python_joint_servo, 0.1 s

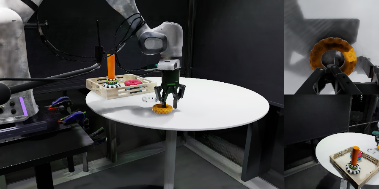R joints -1 38 -18 -112 17 146 67, 573 -209 17, -1 0 -100, 99 -11 -1, 49. Camera -48 -1037 359, 49 83 -27, 86 -50 0
arm.servo_j([-0.026, 0.670, -0.322, -1.957, 0.290, 2.541, 1.169])
arm.gripper.move(0.049)

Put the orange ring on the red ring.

arm.servo_j([-0.023, 0.664, -0.323, -1.966, 0.289, 2.544, 1.171])
arm.gripper.move(0.044)
